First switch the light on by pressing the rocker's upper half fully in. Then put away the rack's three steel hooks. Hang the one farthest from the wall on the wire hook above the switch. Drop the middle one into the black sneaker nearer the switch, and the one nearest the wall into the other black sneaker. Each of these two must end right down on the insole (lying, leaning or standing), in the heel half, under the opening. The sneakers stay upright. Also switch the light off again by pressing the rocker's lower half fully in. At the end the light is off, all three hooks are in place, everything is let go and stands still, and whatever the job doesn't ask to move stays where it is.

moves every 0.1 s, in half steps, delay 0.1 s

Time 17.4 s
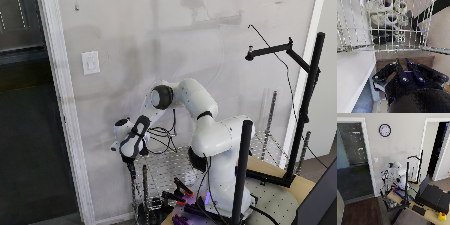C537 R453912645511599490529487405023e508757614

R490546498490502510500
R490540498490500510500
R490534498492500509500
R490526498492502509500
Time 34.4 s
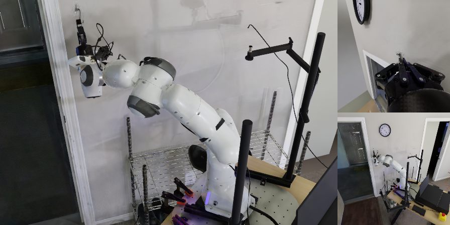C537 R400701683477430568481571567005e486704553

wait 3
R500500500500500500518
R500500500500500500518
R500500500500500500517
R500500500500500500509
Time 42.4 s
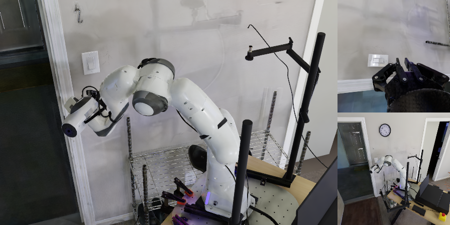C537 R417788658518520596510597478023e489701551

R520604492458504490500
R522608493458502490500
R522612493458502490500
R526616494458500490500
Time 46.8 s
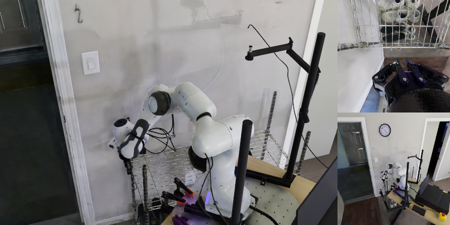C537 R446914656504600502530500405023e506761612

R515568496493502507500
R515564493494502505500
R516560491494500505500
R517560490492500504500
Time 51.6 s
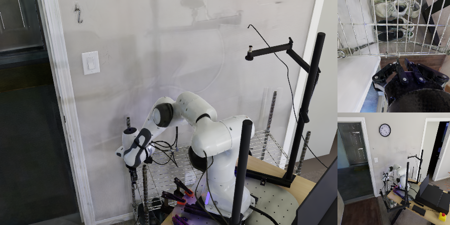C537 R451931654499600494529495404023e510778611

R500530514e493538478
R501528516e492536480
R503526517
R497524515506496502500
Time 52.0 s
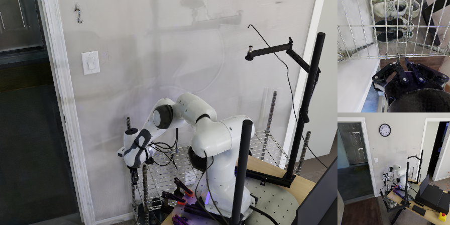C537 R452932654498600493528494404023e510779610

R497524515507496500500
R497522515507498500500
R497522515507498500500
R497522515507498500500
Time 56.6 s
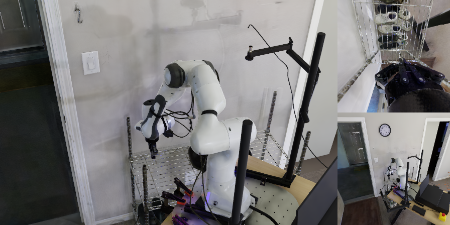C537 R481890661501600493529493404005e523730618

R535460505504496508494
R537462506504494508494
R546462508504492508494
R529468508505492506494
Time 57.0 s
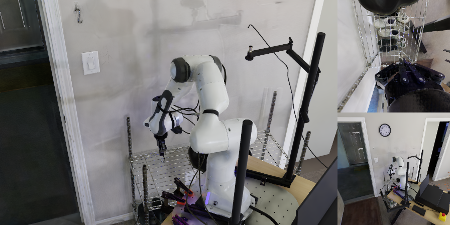C537 R494885662501600492529492405005e531724619

R532470510505492506494
R535472510505490506494
R545472512505488506494
R530478513505490506494
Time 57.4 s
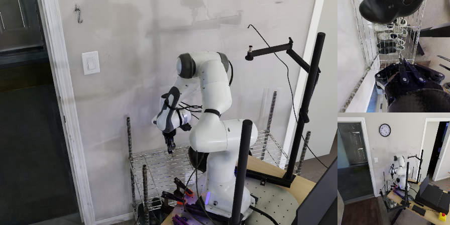C537 R504882662502600492531491405005e536720619

R534480514505490506494
R537484516505488506494
R546484518507486505494
R532486517507488505494
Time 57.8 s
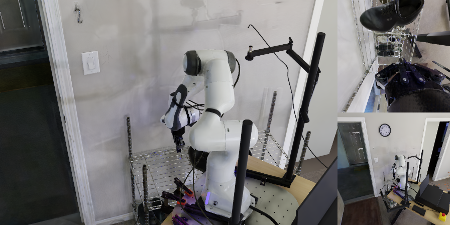C537 R517881663503600490535490407005e544718619

R537488521507488505494
R541490521507486505494
R552492524507484505494
R537492523507486505494
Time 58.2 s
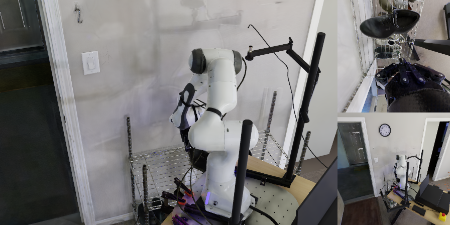C537 R528880663503599490539489409005e550717619

R540494523507486505494
R543494525505486503494
R552494526506484502494
R539494525506486502494
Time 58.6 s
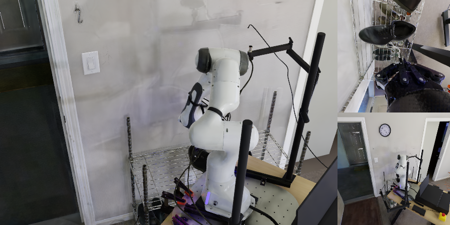C537 R539880664504599489543489410005e556717618

R543494525506486502494
R547494527504486501494
R554494528504484501494
R541494529504486501494
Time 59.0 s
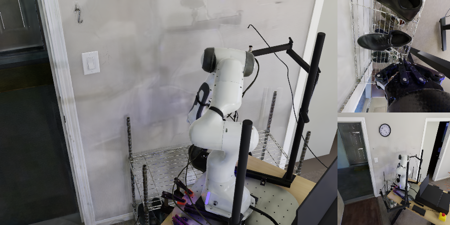C537 R552880665505599489547488413005e562716618

R536494530504486501494
R527494531504488501494
R522494532504488501494
R517496536504490501494
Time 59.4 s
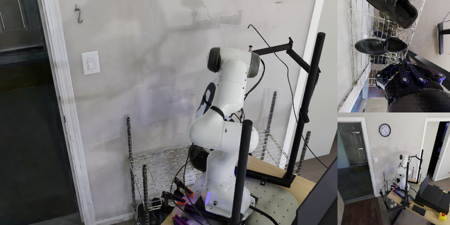C537 R561880664505599489551488415005e567716617

R511496537504490501494
R504498537504490501494
R499498536504492501494
R497498537504492501494
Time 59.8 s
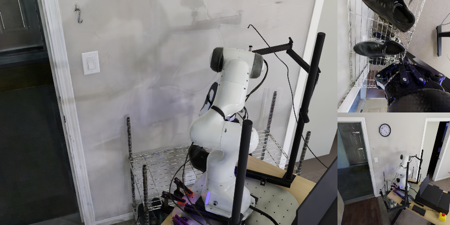C537 R565880665505599489552487416005e570716616

R497500537506492499494
R497500537506492499494
R492500536504492501494
R488500535506494502494
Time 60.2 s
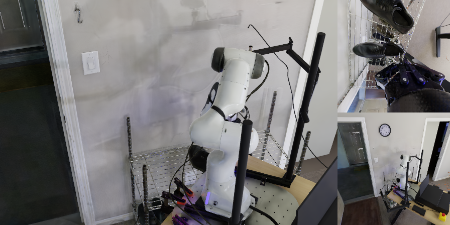C537 R568880665506599488553487416005e571716616

R484500537506494502494
R479502537506494502494
R477502537506494502494
R475502536506494502494
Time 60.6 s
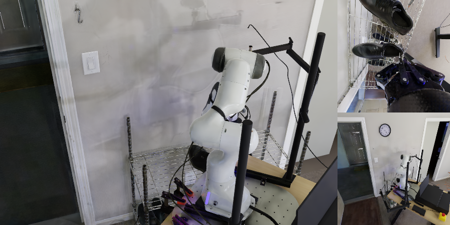C537 R569879665506599489554487417005e571716616

R478502531504496501494
R484506520
R490510510
R495510504
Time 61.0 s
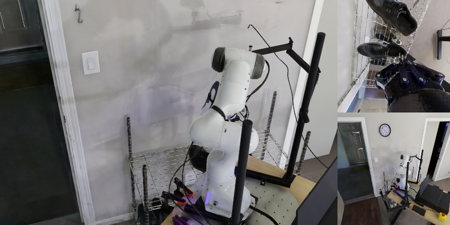C537 R566879669506599491556489418005e571717616

R497508501
hold
hold
hold
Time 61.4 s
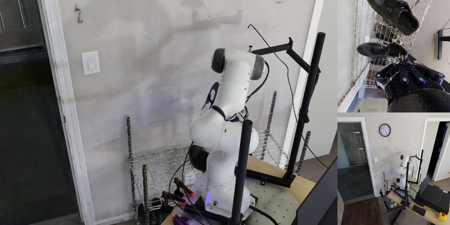C537 R566880669506599491556489418005e571718617

R501496498
R502496497
R504496498
R504496498
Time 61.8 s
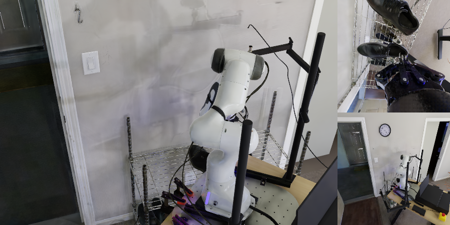C537 R566880670506599491556489418005e571718617

R504496498
R504496498
R502496497
R501496498
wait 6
R501498496
R501500496
R501500496
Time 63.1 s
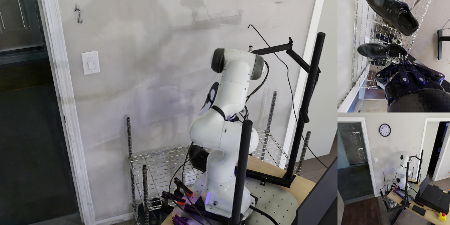C537 R566880670506599491556489418005e571718617

hold
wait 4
R496528499
R492554497
R492576497
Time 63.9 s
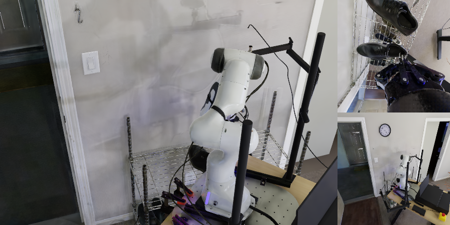C537 R566880669507599490556488418005e570718617

R490594500
R493600510
R497602515505500503494
R499596519505500503494
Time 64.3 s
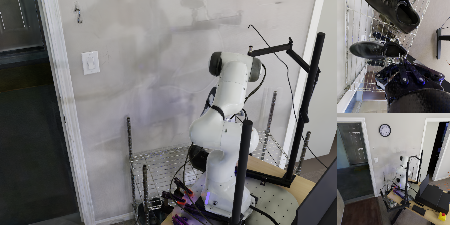C537 R566890665507599489556486418005e569725620

R501588520506500502494
R499578519506500502494
R498560520506500502494
R496552519
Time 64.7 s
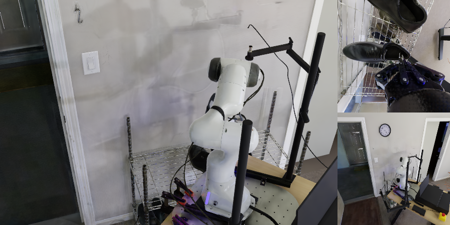C537 R566898665507599489556487418005e569732622

R496548519
R496546517
R495548514
R496548512
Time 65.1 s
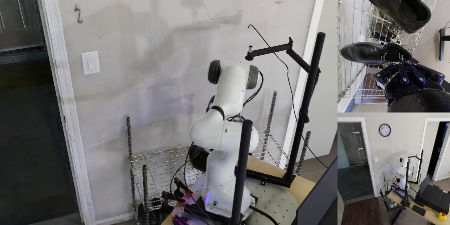C537 R567901666507599489556487418005e569735623

R496548512
R496544512
R495538514
R495534514
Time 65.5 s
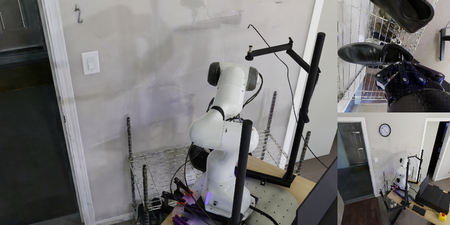C537 R567904665507599489556487418005e568738624

R495530514
R495528514
R494526513
R494526513
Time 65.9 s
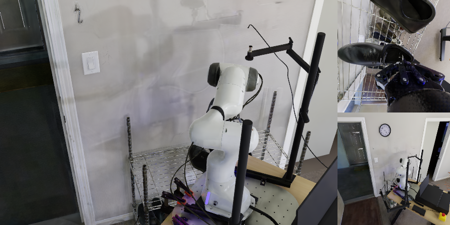C537 R567904666507599490556488418005e569739624

R496524509
R498520506
R499510504
R501502503
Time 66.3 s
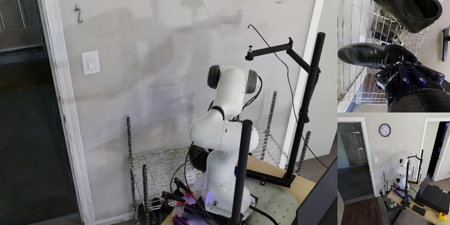C537 R566908667506599491556489418005e569742624

hold
R500494500
R499494497
R499494497
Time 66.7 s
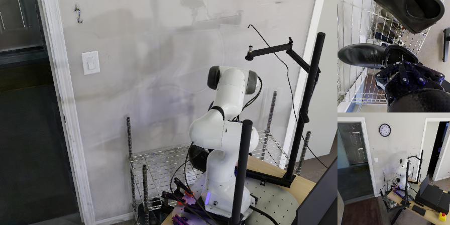C537 R566908668506599492556490418005e569742624

R499494497
R499494497
R499494497
R499494497
R499494497
R499494497
R499496497
R499496494
R499496494
R499498494
R499498497
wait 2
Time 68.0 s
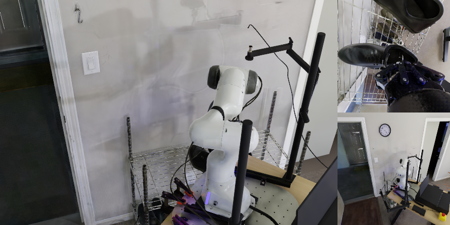C537 R566908667506599491556489418005e569742624

hold
R501500498500500500518
R500500500500500500518
R500500500500500500517
R500500500500500500509
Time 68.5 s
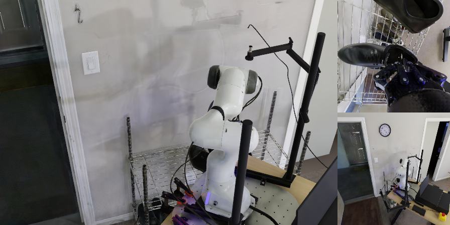C537 R566908667506599491556489418019e569742624

hold
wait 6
R498454503
R494406508
R492362512
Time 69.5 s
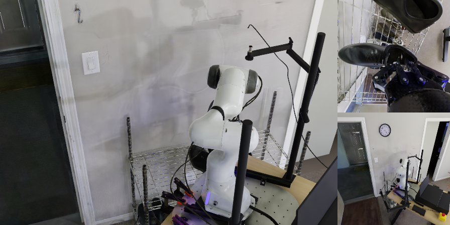C537 R566906668506599492556490418023e569739624

R492336509
R494372498
R499418487
R501466481
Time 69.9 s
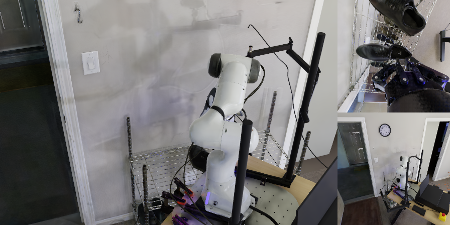C537 R565885671508599493556490418023e568724620

R498494482495502504500
R498504489497502505500
R497504498
R498502503
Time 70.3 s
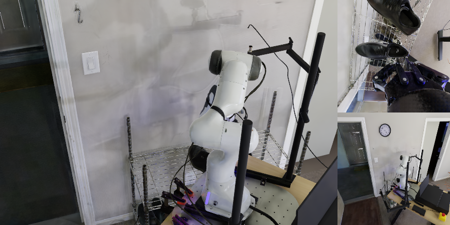C537 R565884669507599492556489418023e569720618

R499502504
R499504504
R499504504
R499504504
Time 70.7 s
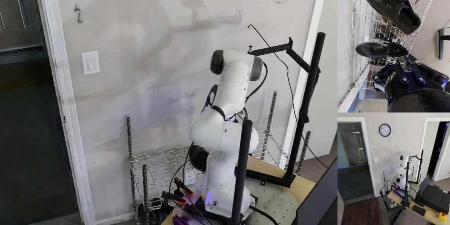C537 R565883669506599491555489417023e570720618

R501504506
R501504506
R501504506
R502504504
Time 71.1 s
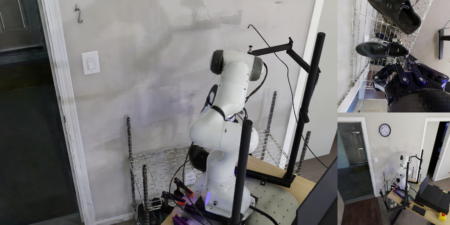C537 R565883669506599491556489418023e570720618

R501504503
R501504503
hold
hold
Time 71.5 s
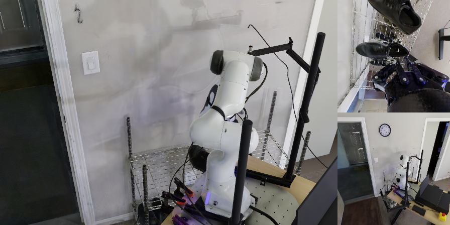C537 R565884669506599491556490418023e570721618

hold
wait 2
R470500498502504501500
R440502499504508505500
R413504498505510506500
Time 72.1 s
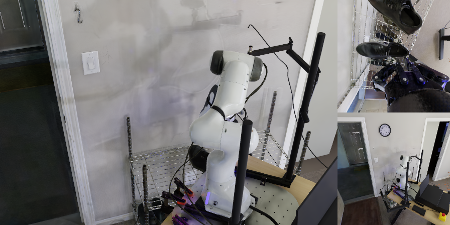C537 R562884669505600491556490418023e569721619

R425504496507510505500
R420504496508512506500
R416502495510516507500
R408502492512516508500
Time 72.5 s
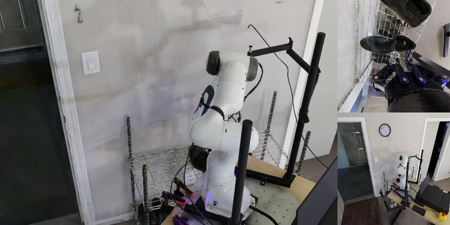C537 R550885670502600493553493416023e565722620

R428500491510514507500
R424500491510514507500
R421498491510516507500
R411500492509516508500
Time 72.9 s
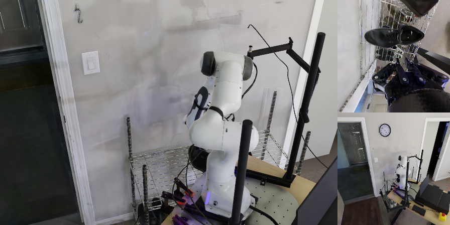C537 R538886670498600497549498413023e559723621

R430500493508514506500
R427500493508514506500
R421500494510516507500
R414500494512516508500
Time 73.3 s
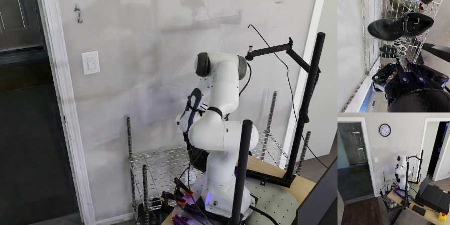C537 R528886670495600499545501411023e554724622

R434500493508514506500
R432502492508514506500
R430504495510514507500
R419506497510516507500
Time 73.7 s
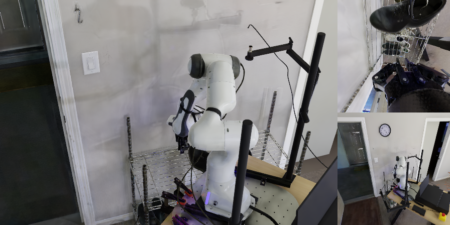C537 R514887669491600503540506409023e546725622

R438506498509512504500
R432508499509512504500
R427512503509512504500
R418516506509512504500
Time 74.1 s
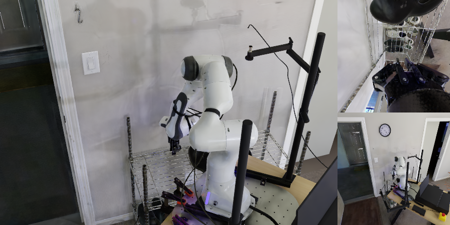C537 R504888668489599505537509407023e540727622

R437514507508510503500
R434518508508510503500
R429520507508510503500
R419524507509510504500
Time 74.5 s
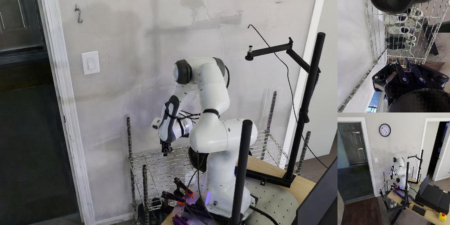C537 R493890667488599507534511407023e532729621

R437520507508508503500
R434524508508508503500
R431528508508508503500
R421534509508508503500
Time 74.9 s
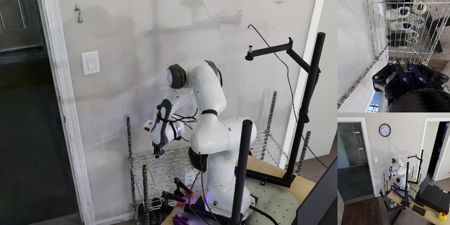C537 R482892666486599508532512406023e524733620

R438528508506506502500
R434532508506506502500
R431536508504506501500
R422540507504504498500
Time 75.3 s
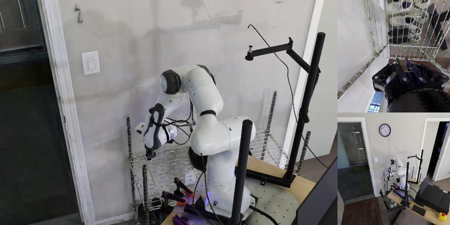C537 R470897666485598510531514406023e517739618

R439534507
R436536504
R433540505504504498500
R425546506504506498500
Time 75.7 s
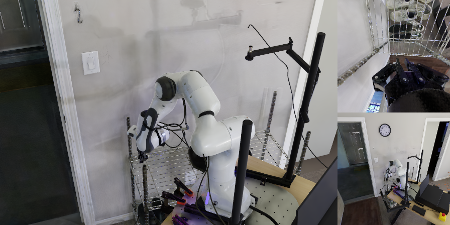C537 R461901665485598510531514406023e512745616

R444538507504506498500
R449552506504504498500
R457566506
R460576509
